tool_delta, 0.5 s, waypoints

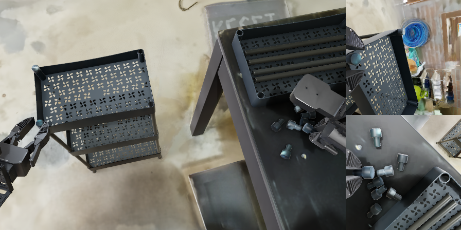R 315 673 210, 1 98 20, 55 -17 82, 10. L -350 807 276, 24 42 87, 96 0 -27, 33. Camera 1467, 0 94 35, 100 0 0

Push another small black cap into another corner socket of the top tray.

R607478462504553503490 L522500479500501500501
